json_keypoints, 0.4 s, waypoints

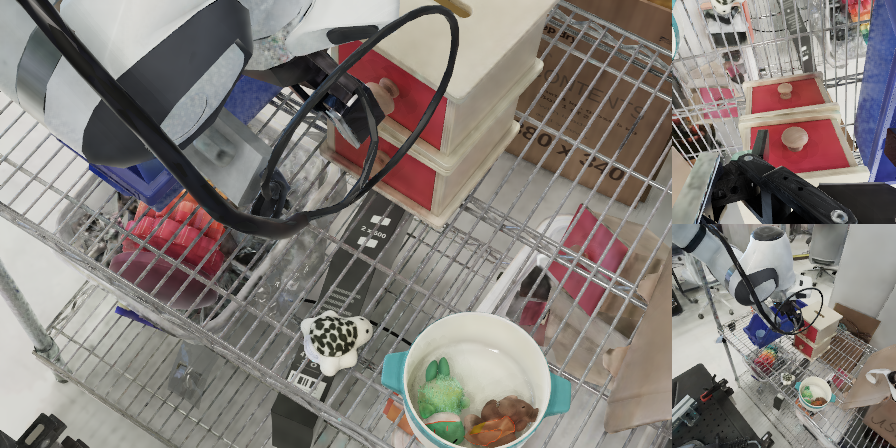R 655 97 241, 34 6 -94, 10 99 10, 89. Camera 275 -207 910, 39 28 -88, 59 -81 0
{"arm": {"points": [614.9, 90.1, 354.2, 649.8, 43.4, 236.1, 660.6, 150.9, 246.7]}}

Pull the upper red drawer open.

{"arm": {"points": [641.6, 75.3, 336.6, 691.9, 16.7, 229.9, 699.8, 125.0, 229.3]}}
